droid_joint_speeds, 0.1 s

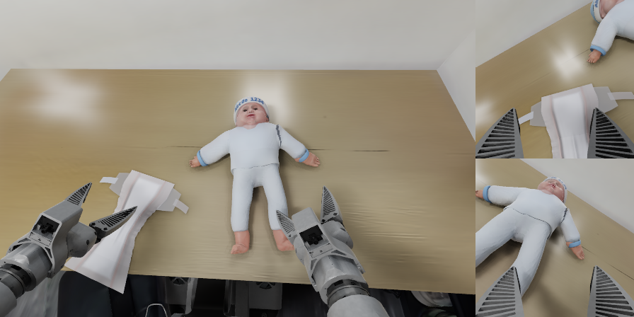R joints -159 -69 92 -168 124 -56 -56, 357 -249 126, 76 3 -65, 37 -84 40, 119. L joints 161 68 -93 -168 -123 54 54, 358 248 122, 76 -4 -65, -35 -87 -35, 119. Camera 189 -113 653, 49 5 -87, 4 -100 -4

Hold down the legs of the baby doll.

[0.03, 0.08, 0.03, 0.06, 0.15, 0.09, 0.09, 0.01, -0.12, 0.10, 0.33, 0.21, 0.56, -0.01, -0.59, 0.01]
